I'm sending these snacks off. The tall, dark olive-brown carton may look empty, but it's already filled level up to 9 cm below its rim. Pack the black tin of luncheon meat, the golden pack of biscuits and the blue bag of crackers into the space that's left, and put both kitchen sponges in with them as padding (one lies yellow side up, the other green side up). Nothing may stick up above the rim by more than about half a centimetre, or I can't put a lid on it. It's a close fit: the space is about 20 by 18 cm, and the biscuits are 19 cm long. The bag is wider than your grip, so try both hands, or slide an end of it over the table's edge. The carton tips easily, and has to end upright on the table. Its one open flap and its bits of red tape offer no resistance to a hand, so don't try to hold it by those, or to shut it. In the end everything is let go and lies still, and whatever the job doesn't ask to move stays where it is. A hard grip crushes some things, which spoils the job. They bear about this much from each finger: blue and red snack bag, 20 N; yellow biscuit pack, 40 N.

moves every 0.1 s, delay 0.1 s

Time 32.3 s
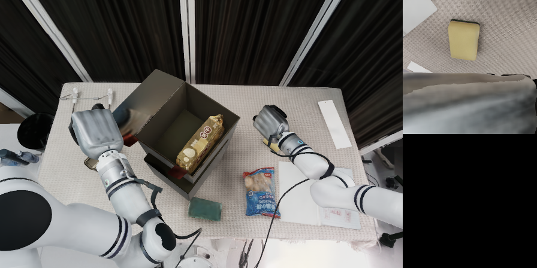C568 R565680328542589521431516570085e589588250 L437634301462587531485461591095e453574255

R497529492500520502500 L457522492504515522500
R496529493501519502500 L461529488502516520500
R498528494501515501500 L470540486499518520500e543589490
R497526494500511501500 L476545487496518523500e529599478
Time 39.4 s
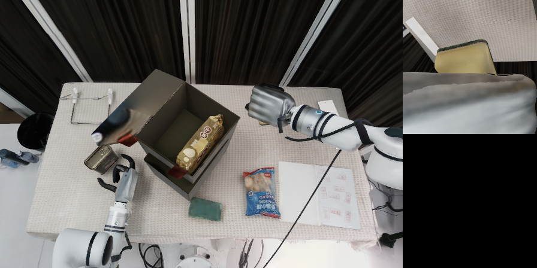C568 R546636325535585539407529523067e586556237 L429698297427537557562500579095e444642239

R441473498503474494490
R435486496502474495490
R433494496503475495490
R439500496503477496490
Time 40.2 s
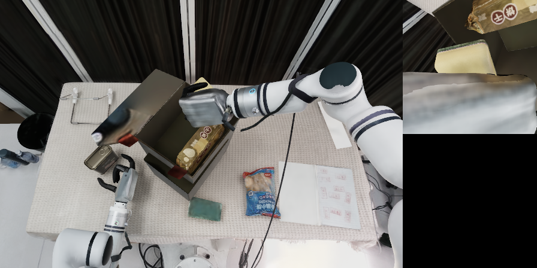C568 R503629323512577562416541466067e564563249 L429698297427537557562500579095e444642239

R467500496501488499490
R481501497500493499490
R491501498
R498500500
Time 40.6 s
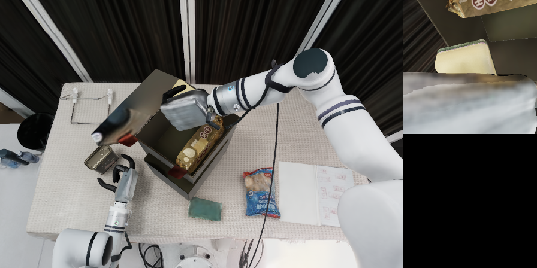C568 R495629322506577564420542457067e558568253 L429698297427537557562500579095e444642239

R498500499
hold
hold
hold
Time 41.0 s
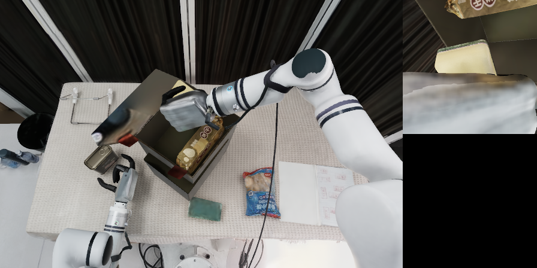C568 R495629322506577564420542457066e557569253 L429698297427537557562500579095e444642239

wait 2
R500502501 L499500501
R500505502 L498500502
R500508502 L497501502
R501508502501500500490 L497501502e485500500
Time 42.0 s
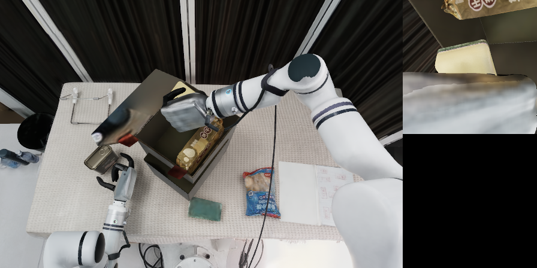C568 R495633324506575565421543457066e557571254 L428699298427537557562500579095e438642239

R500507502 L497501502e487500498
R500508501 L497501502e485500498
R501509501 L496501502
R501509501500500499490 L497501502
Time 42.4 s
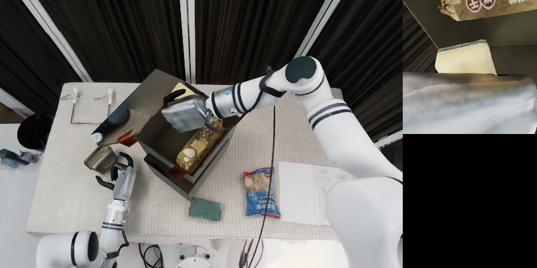C568 R495636324506575566421544457066e557573255 L427699299427537558562500578095e436642238

R501508502 L497501502
R500507501 L497501501
R501508501 L497501501e488500497
R502509501 L497501501e486500496
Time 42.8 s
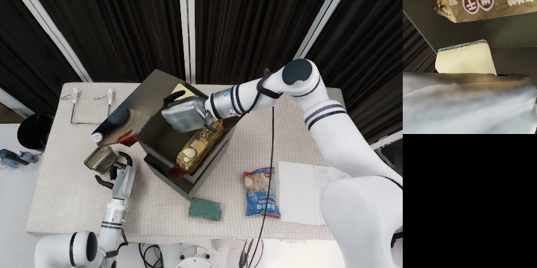C568 R494638325506575566421544457066e556575256 L427700299427537558562501578095e434642238

R502509501500499499490 L496501502
R502509501 L497501502
R502509500 L497501502
R502510500 L497501501
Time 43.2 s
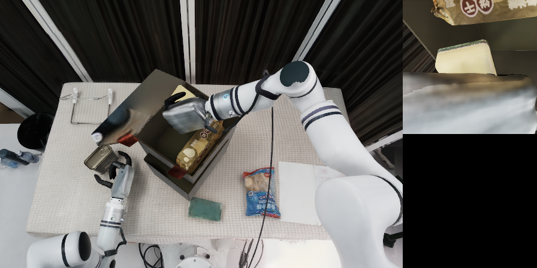C568 R495641325506575566422545456066e556577256 L425700300427537557562500579095e431642237

R502509501 L497501501
R502509501 L497501502e490501496
R502509501501500499490 L497501502e489501496
R502509500 L497501501
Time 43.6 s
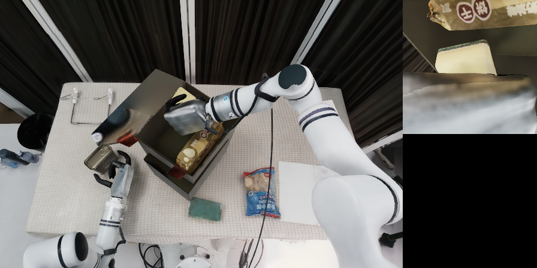C568 R495644326506574567422546456066e556579257 L425700300427537557562500578095e430642236

R502509500 L497501501
R502508502 L497501502
R502509501500499500490 L497501502
R501507500 L498501501
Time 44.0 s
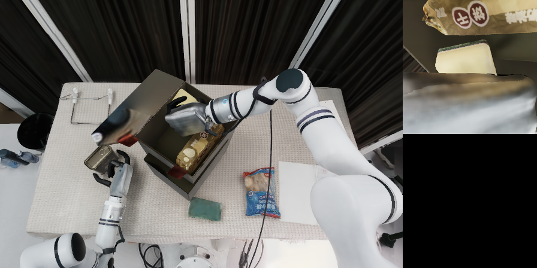C568 R495646327506574567423546456065e556580257 L424701301427537557562500579096e428642236

R501507500 L497501501e492501496
R501508500 L497501501e491501495
R501509500 L496501502
R501509500 L497501502
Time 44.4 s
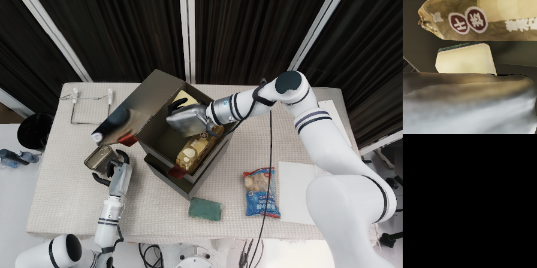C568 R496649327506574567423546456065e556583258 L423701302427537558562500578096e426642235

R501508500 L497501502
R501508499 L497502502
R501508500 L496502502
R501509500 L497502501
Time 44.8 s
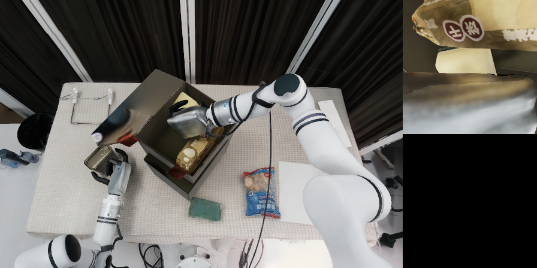C568 R496652327506574567423546456065e556585258 L422702303427537557562500579096e425643234

R500507500 L498502501e493502495
R500507499 L497502502e493502494
R500508499 L494502503
R500508499 L495502503
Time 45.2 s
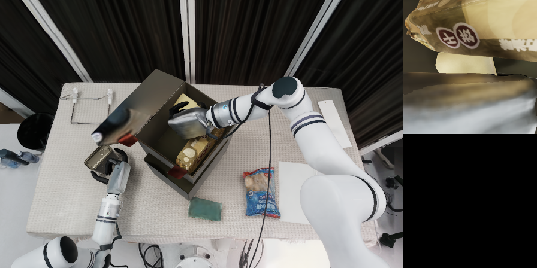C568 R496655327506574567423546456065e556587258 L420702304427537557562500579096e424643233

R500505499 L498501501
hold
hold
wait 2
R500500500500500500515 L500500500500500500472
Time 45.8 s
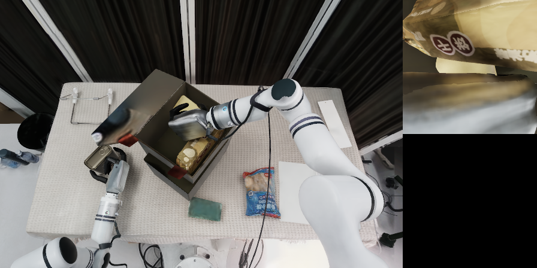C568 R496655327506574567423546456065e556587258 L420703304427537557562500579096e424643233

R500500500500500500515 L500500500500500500472
R500500500500500500511 L500500500500500500483
L500500500500500500483
L500500500500500500483
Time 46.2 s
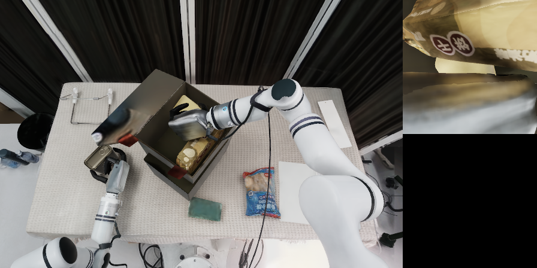C568 R496655327506574567423546456068e556586258 L420703304427537557562500579092e424643233

hold
R500498500
R500496499
R499484498
R497471498
R498458495 L500496500
R499452491 L500492500
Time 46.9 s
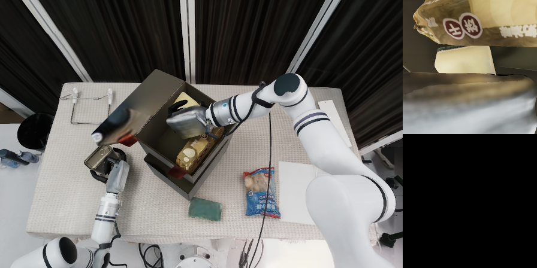C568 R495643325506574567423546456068e557576255 L420702303427538557562501578092e422641235

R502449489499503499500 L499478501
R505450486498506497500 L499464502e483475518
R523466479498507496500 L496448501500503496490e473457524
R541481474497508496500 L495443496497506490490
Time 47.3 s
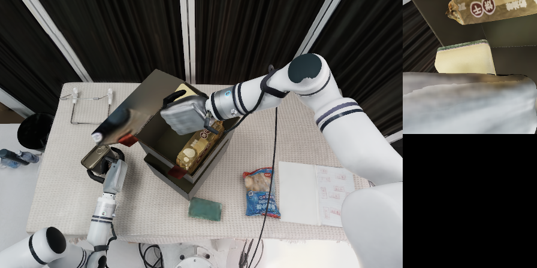C568 R500628317513577563421546460068e562560247 L420688302431544558564501577075e415626241

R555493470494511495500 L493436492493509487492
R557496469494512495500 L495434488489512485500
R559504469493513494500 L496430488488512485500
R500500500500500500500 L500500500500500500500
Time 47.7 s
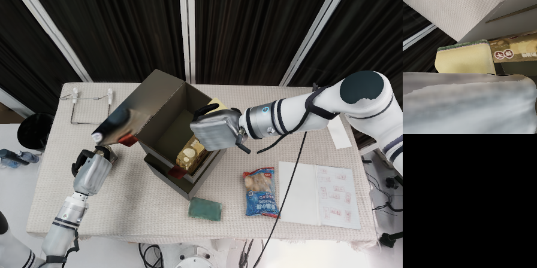C568 R520628307527580553419549467068e569549238 L418665298448561560574496568069e406603247

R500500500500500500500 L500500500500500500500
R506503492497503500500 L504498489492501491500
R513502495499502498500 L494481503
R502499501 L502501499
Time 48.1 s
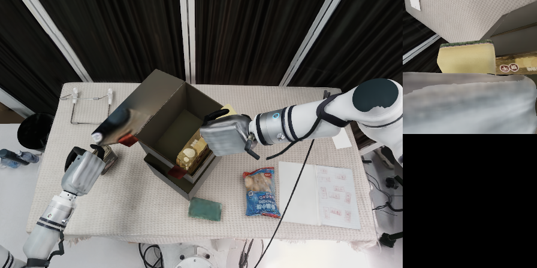C568 R520628306527581552419548468068e570548237 L419665297451565558573496568069e405597247

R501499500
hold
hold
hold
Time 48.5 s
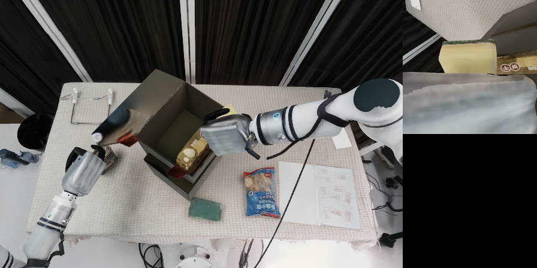C568 R521628306527581552419548468068e571548236 L419665297451565558574496568069e405597247

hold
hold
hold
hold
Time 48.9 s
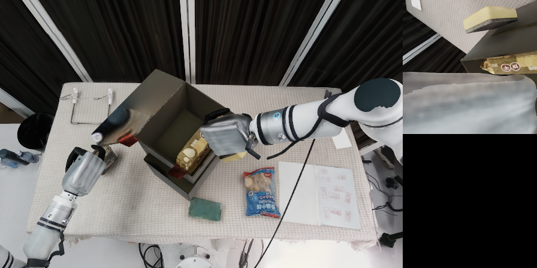C568 R521628306527581552419549468068e571548236 L419665297451565558574496568069e405597247

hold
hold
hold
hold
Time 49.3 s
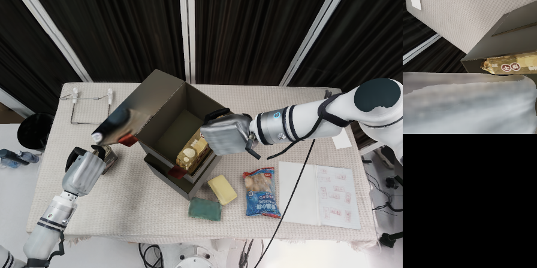C568 R521628306527581552419549468068e571548236 L419665297451565558574496568069e405597247

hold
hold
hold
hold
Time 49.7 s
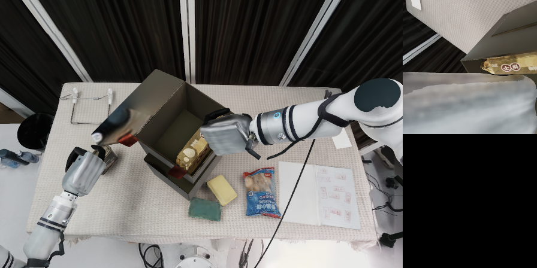C568 R521628306527581552419549468068e572547236 L419665297451565558574496568069e405597247

R509501487499500502517 L499502500498495498511
R518502475498500504517 L499503500496490495511
R521512471497501505509 L499504501495486493506
R518521470498501506500 L498505501495484491500
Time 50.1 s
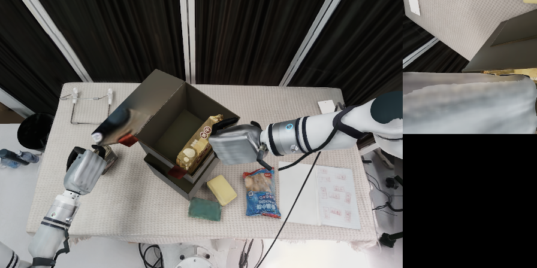C568 R527632296523583551417544466081e578547233 L418667297448573546562495578073e406596248

R513537471497502507500 L497506501495482490500
R508545474497503507500 L497507501494480489500
R503555476496504507500 L498508501495479487500
R499560476496504507500 L498508500496479487500
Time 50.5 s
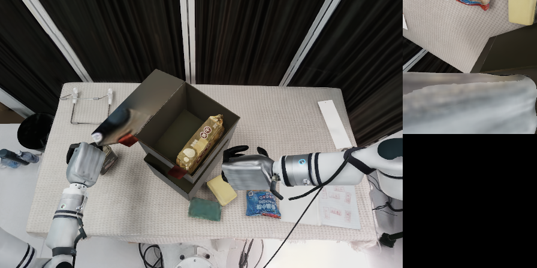C568 R530650286516585550413535467081e587556235 L417670297452584525536493593073e408596249

R497564478496504508500 L497509499497479487500
R495565479496505508500 L497508500498479486500
R493566480496505508500 L496508500500478486500
R491565480496504508500 L496508500501478487500
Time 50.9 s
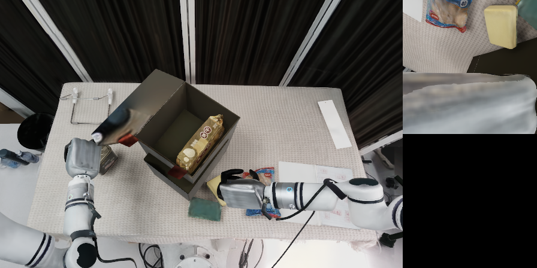C568 R528676279509588547408525470081e595577241 L416674297464593511505490599073e409599250

R492560484497504507500 L496509498501478487500
R491556486498504507500 L495509498502478486500
R492543489499504507500 L495509498504478487500
R493532491499503507500 L494509498504478488500
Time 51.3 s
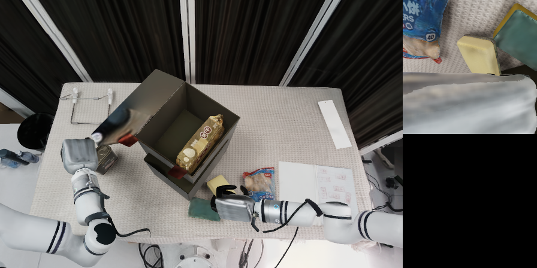C568 R526695274504589545405518474081e599596243 L415677297478597507476488596073e411604250

R500518499499502504500 L495509498505479488500
R506511504 L495508498506478488500
R512505509 L495509497507478489500
R514503510 L495508497508479490500
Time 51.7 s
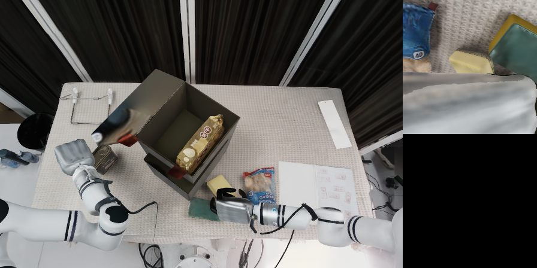C568 R528700275502590544404514475081e599605242 L414680297493599512446486583073e412611249

R515501512 L495508497507481491500
R515500512 L495508498507482492500
R516495513 L496508497506485494500
R516490515 L496507497505489496500
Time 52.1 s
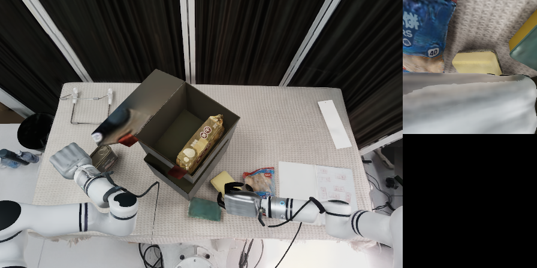C568 R535699281501590544404514475082e599603243 L413684296501597522425486565073e415616249

R516484518 L497504498502494498500e504498503
R515482519 L497501499e503493504
R509488512
R504496504
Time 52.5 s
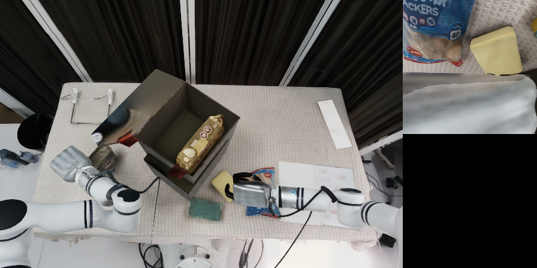C568 R540694286502589545404514475082e598600244 L412685295501597523423486562073e416617249

hold
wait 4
R489502499500498500505 L504503506
R477503497500496500505 L508506511
R472508496500496501500 L513511514
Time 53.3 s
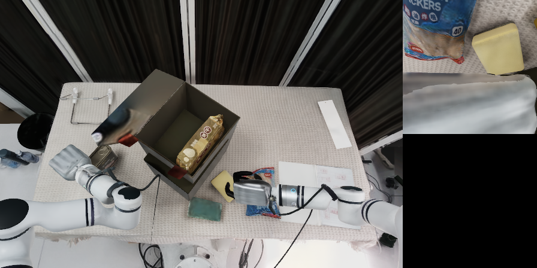C568 R536695285501589545405515473083e597601245 L413685298501597523422486561073e418617250

R475511496500496501500 L513514515
R484517498 L512516512
R490517500 L509515509
R495515500 L506511506
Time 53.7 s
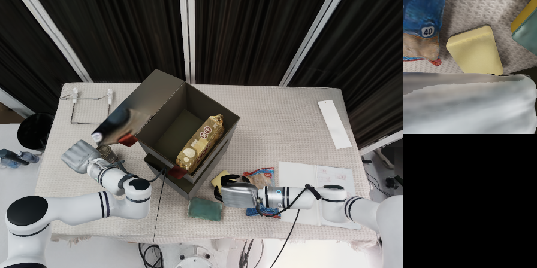C568 R529700284499590545406514469084e594605247 L417691303501597523422486561073e424620251

R497513500 L505509504
R499511500 L503508503
R499510499 L503507502
R499509499 L502506502
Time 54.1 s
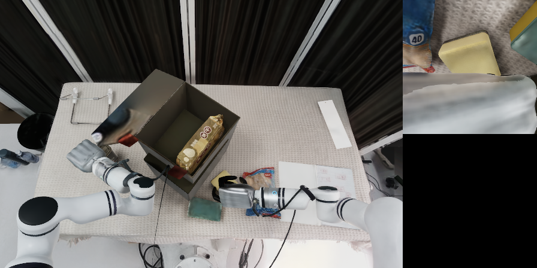C568 R529705285499589545406514469084e592611246 L418695304501597523422486561074e427622251

R499508499 L502505502
R499507499 L502505501
R500507499 L502505501
R500506499 L501504500
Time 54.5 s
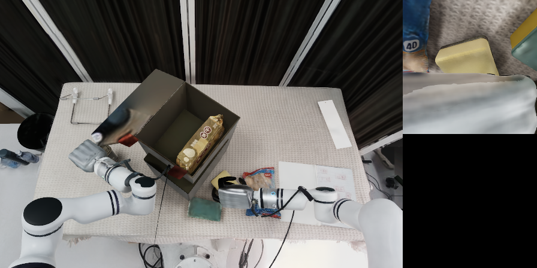C568 R529708285499589545406514469084e591613246 L418697305501597523422486561074e428623251

R500504499
hold
hold
hold
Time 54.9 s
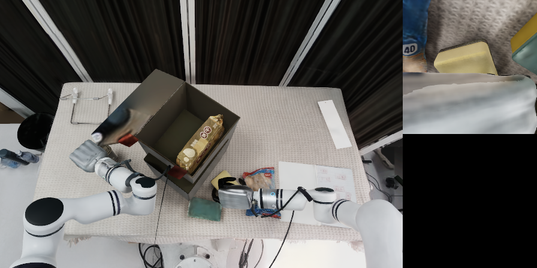C568 R529708284498589545406514469084e591614246 L418697305501597523423486562074e428624251

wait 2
R499501500500500500460 L500501500500500500460
R500501500500500500460 L500501500500500500460
R500501500500500500473 L500500500500500500464
R500501501500500500473 L499500500500500500474
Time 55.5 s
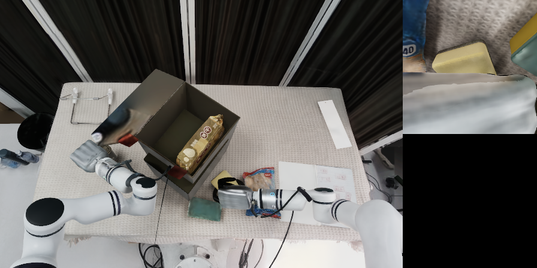C568 R529708284499589545406514469068e591614246 L419697305501597523423486562047e428624251

R500500500500500500473 L499500500500500500474
L500500500500500500474
R500495500 L500497500
R501491501 L500495500
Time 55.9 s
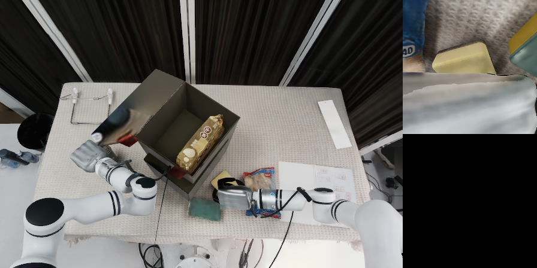C568 R529708284498590544406514469068e592612246 L419697305502597523423486562047e427623251

R503477500 L498494498499502498490
R504466499 L496493496498504496490
R507454501502499500490 L493494494495507494490
R510447501502498499490 L493495492493510491490
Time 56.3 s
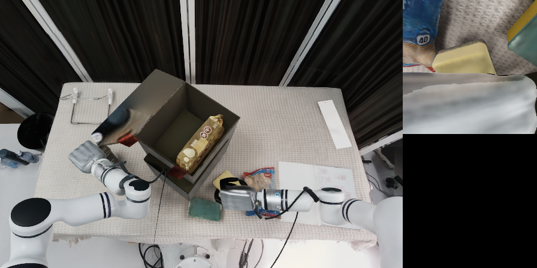C568 R530696282498590544406514468068e595601246 L419696302509598518427494568047e419619249

R511439501503497499490 L492495491491512489490
R511435500503496499490 L491496490489513489490
R511433501503495498490 L492497491488514488490
R510432503504495498490 L494497492487514488490
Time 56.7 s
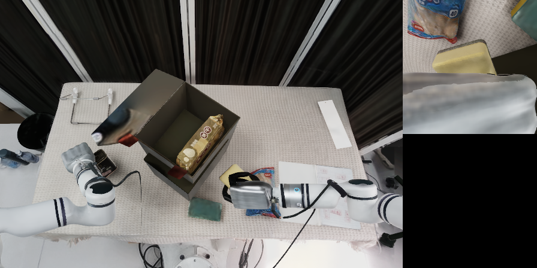C568 R535668282497588547408516463067e596576241 L415695297528596494446521581047e402606242

R506433505504495498490 L497498493486514489490
R504434506504495498490 L500499494486514489490
R497437511505495498490 L501501495485514489490
R493442515505495497490 L502502495485514490490
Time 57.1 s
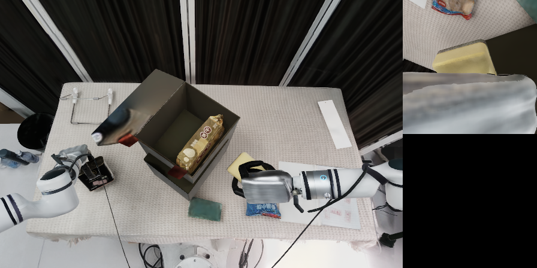C568 R535642285496587550411520458067e592560235 L413697293535586464469547583047e396597238

R482452524505496497490 L506503496486512491490
R473461530506496497490 L509503496486511492490
R461475537506496496490 L510503496488509494490
R453487541505497495490 L511504497490506495490
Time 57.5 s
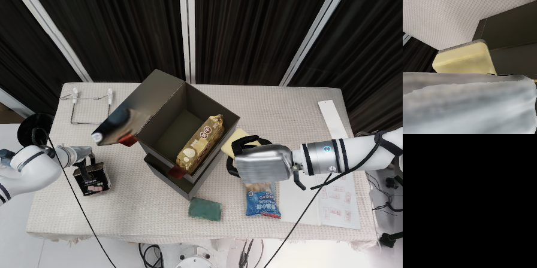C568 R526629296499584554414527457067e585555236 L414698291534576444486563577047e397596240

R448495543505497495490 L509503497492505496490
R447499543505497495490 L508503497494504497490
R450501539505498496490 L506502497497502498490
R454500535505498496490 L505501498
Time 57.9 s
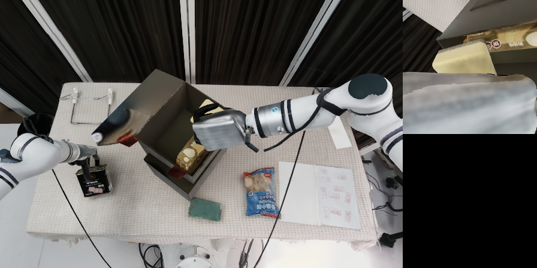C568 R506628313503580560417535457067e571560246 L415699291532570437493569572047e400598242

R465501527504499496490 L505501498
R472500519505499497490 L505501498
R486502508502499498490 L505501498
R495501502 L504501498
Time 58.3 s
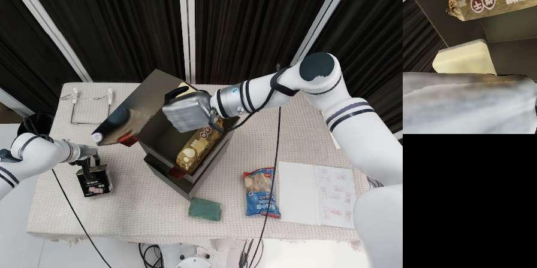C568 R495628321506577564419540458067e560566252 L415699291532570436493569572047e400599243

L503500499
hold
hold
hold
